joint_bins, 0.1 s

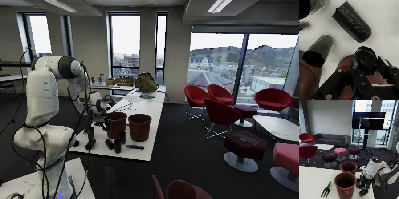R joints 50 7 -6 -141 -20 162 16, 391 372 148, 26 7 -96, -71 69 -14, 37. Camera 38 -740 735, 56 78 -28, 82 -57 3

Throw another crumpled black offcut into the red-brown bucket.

122 127 128 127 139 128 109 1
